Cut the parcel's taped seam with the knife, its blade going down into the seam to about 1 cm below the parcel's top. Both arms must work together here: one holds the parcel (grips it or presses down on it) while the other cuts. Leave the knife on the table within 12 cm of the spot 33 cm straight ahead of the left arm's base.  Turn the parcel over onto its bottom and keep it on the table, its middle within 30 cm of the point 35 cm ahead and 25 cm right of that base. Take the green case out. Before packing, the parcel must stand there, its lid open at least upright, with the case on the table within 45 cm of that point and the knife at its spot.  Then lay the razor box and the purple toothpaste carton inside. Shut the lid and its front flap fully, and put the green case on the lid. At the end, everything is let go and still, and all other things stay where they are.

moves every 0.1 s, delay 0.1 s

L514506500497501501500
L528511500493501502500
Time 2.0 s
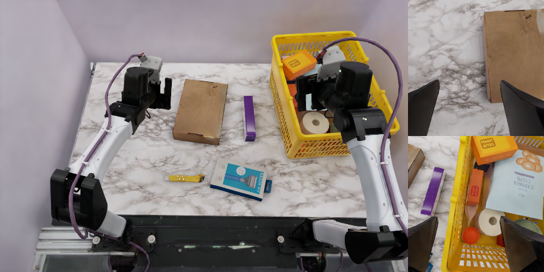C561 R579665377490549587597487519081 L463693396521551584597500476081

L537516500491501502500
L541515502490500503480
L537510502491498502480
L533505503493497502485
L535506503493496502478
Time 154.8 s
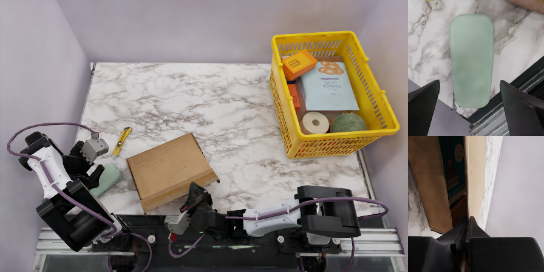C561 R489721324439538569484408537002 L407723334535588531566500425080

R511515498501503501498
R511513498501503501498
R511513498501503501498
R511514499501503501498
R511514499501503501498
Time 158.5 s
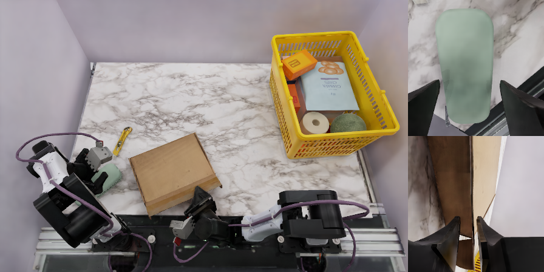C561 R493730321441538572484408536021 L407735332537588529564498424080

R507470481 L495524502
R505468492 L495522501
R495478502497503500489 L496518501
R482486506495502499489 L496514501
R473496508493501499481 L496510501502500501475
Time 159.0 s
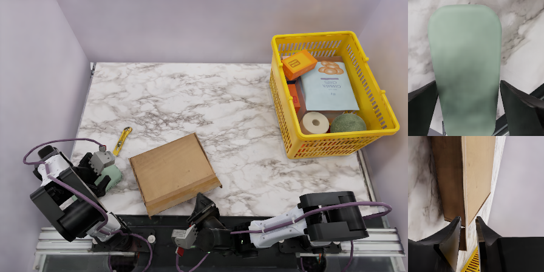C561 R494723315440539570483409537015 L407742332537588529564498423080

R470507510491500498488 L497507500501500501475
R478519504491499497495 L498505499501500500481
R486523497491498497500 L498505499501500500482
R491523492490498498500 L498505499501500500482
R492522492490498499500 L498505499
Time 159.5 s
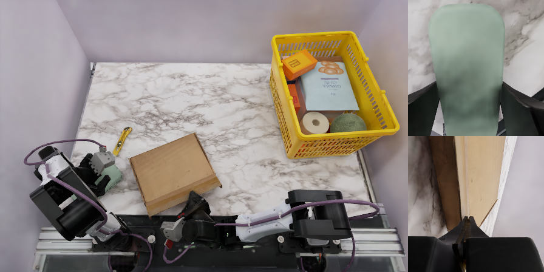C561 R488728319444547569481412544000 L407743333537588530564499424073

R490523496488498499500 L498505499
R489523500486499498500 L499505499
R486521506485499498500 L499495498
R485518510486499498500 L499485498
R484514512489498499500 L499475499
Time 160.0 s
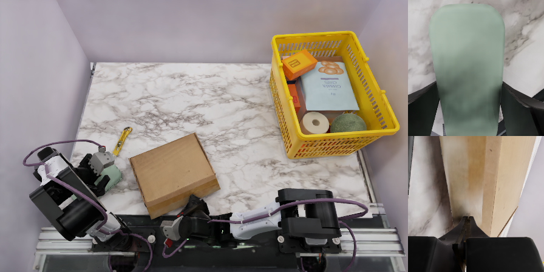C561 R487737320447558562477420555000 L406743333537588531565499424073

R484511513493498500500 L498466499
R484506513496497501500 L497457501
R483502513497497502500 L498453500
R481496513499497503500 L501453498
R478491513500497504500 L503455496
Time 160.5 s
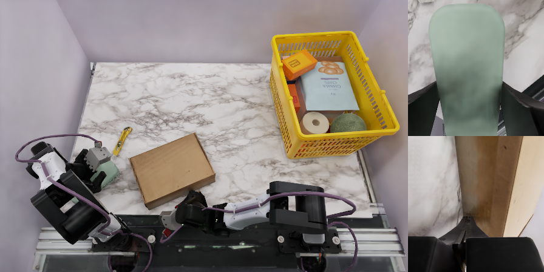C561 R487744325450565558476425562000 L405734334537588531564500423073

R479489508501496504500 L503465495
R481489505501496504500 L504475495
R488487493501496504500 L504483495
R492485483501497505500 L502486496
R496483475501497505500 L501486498
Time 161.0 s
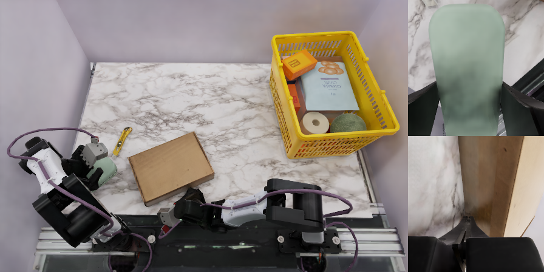C561 R485744327450565557475426562000 L406728333538588530564498423073

R502481469501498504500 L500486498
R510472472501499504514 L499487499
R517464479501501504514 L499490499
R522460488501502503530 L499496499
R522461493501503502519
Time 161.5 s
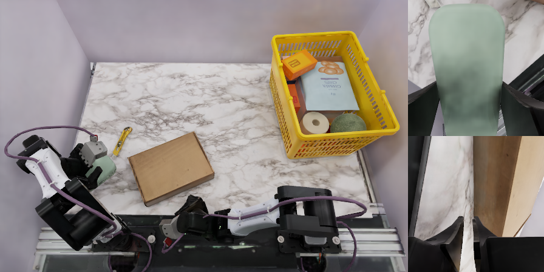C561 R487739318446564555474426562015 L406724333537588531564500423073

R521467495501502501513 L499502499
R516480497
R516485496501501498519
R513486496501500498519
R513485496501500499514
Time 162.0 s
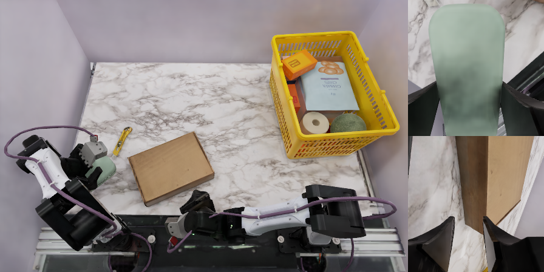C561 R492729317446563556476425562042 L406724332537588530564500423073

R511483496
R510484496
R509486496
R509487496
R509486497
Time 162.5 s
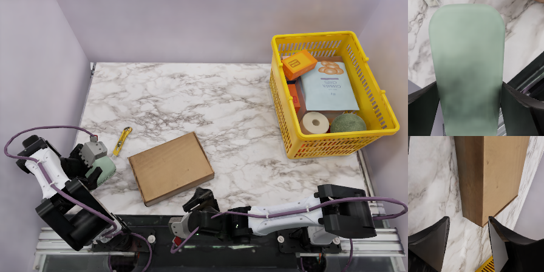C561 R495726316446564555476425562049 L406724332537588530564500423073

R507488497
R505490497
R504493497
R503494497
R502493498
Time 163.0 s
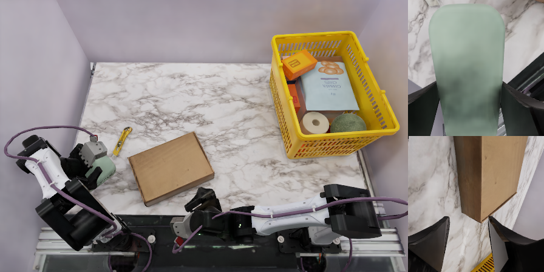C561 R497724316447564555475426562049 L406724332536588530564500423073

R502493498
R502493498
R501495499
R501498500
hold
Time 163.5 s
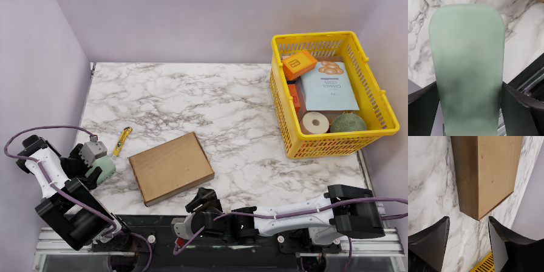C561 R497722315446563556476425561049 L406724333536588530564500423073

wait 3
L514493503500502499490
L526485507500504498490
L538478510501506497490
L546475511501506498490
L548475511502505498490
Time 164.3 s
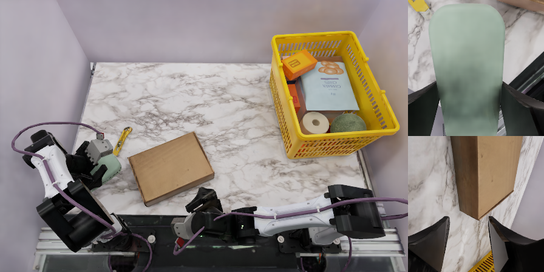C561 R497722315446563556476425561049 L412723334539588527560498420073

L548478511501504498490
L548482511501503497490
L547485512500503498490
L543486513501502499490
L542486515503502500490
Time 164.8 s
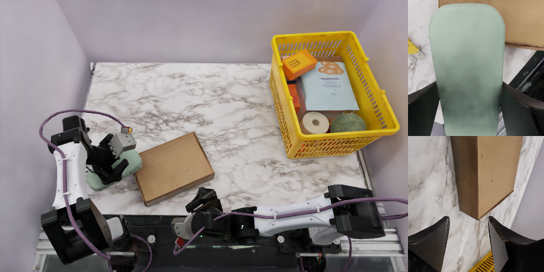C561 R497722315446563556476425561049 L430718337543588521550496414073

L540487517504501501490
L538486518505501502490
L540486520505502502490
L541486521506501502490
L542488522506501501490
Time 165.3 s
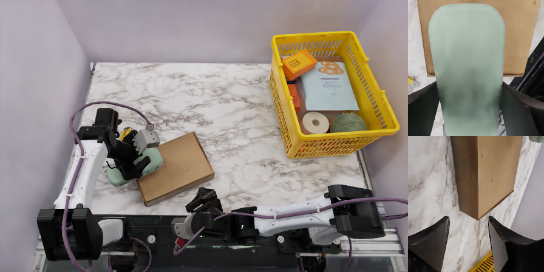C561 R497722315446563556476425561049 L447717340545588515543494410073

L543492522505501501490
L543494523504501501490
L533494521505500501490
L531495521505500500490
L529496520506500500490
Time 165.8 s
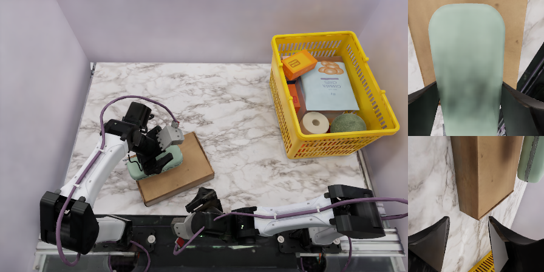C561 R497722315446563556476425561049 L463717343544589512536495407073

L528499519506500500490
L528501518506501500490
L519506516506500499490
L511510514506499499490
L507515512506499499490
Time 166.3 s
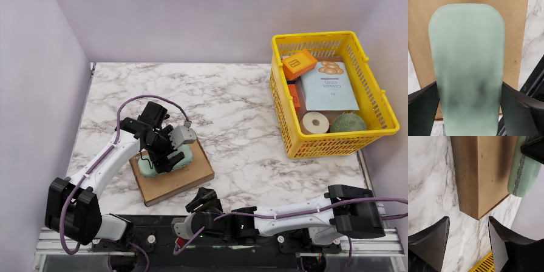C561 R497722315446563556476425561049 L470720346543590512534496406073

L505521507504499499490
L504520505503499500490
L504516506503500500490
L505511507504500499490
L505509506504500499490
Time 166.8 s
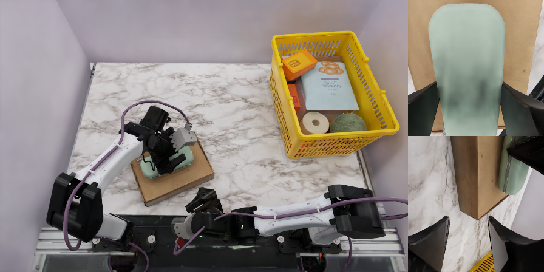C561 R497722315446563556476425561049 L471726347543589513536497407073

L504506504503500499490
L504505503
L503504502502500500514
L503504502502500500508
L503504501502500500507
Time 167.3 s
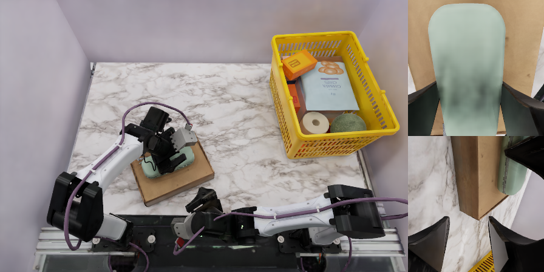C561 R497722315446563556476425561049 L471727348544589515536498407076

L503503501
L502503500
hold
L500489501
L500477501
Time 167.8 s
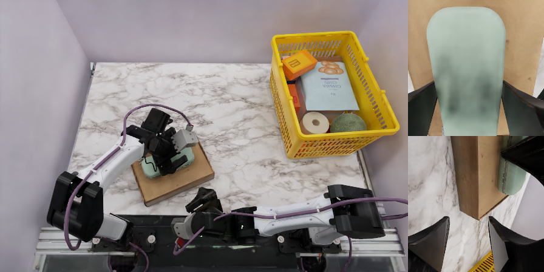C561 R497722315446563556476425561049 L472728348544589516536499407079

L500466500
L501455501
L497451499
L491452493
L478454486
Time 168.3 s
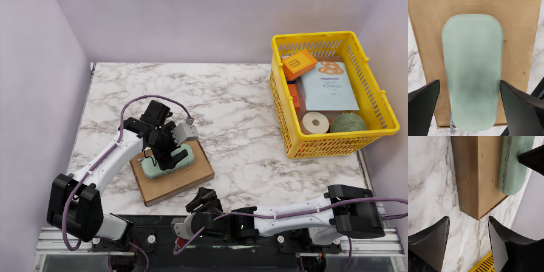C561 R497722315446563556476425561049 L472719350543589516536500407079

L468455481
L460456478
L460456476500503499500
L474466479500505499500
L487477483499506498500
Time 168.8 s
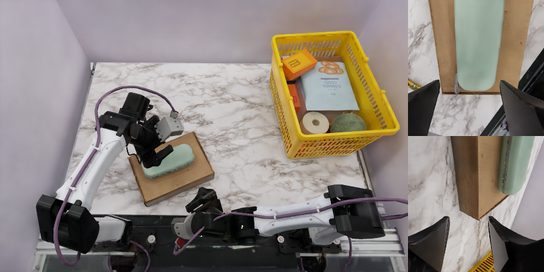C561 R497722315446563556476425561049 L460706346541589519540501408079

L498486487499506498500
L501488491499505498500
L501488495501503497500
L502487496501503497500
L501489498502502497500
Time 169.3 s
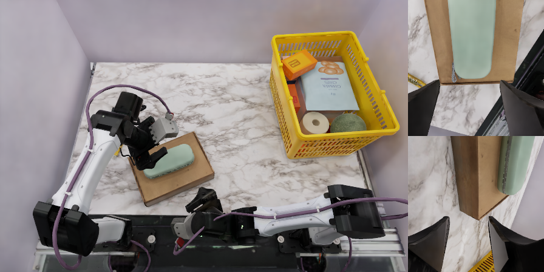C561 R497722315446563556476425561049 L458704343542590515537499407079

L501492498
L500495498
L500497499
hold
hold
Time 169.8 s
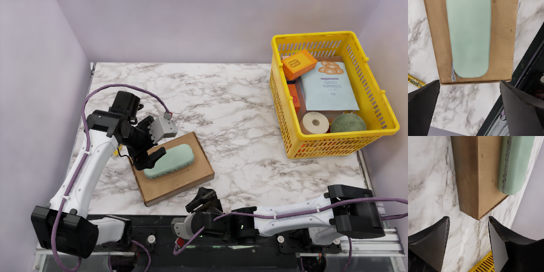C561 R497722315446563556476425561049 L458701342544588516535499406079

hold
hold
hold
hold
hold
